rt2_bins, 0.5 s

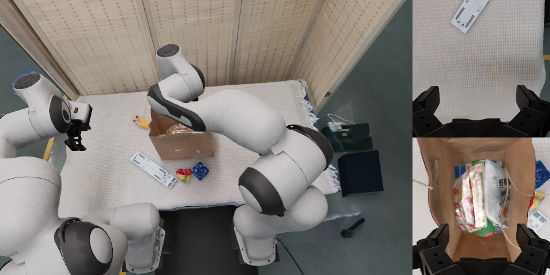R 435 47 325, 0 -1 -100, -100 0 0, 76. L 327 420 341, 0 0 -100, -100 2 0, 85. Camera -122 -35 1132, 47 -2 -88, -6 -100 -1

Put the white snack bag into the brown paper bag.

0 128 128 128 128 128 128 27 128 128 128 128 128 128 0
